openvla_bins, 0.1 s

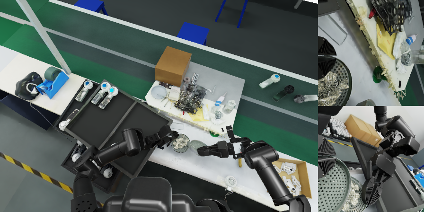R 220 244 1037, -94 17 30, 22 -36 90, 4. L 105 175 1179, 72 -8 69, 46 80 -39, 4. Camera 1228, 0 -45 -89

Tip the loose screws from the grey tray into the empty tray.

137 135 138 150 135 122 0 125 131 130 128 119 110 0
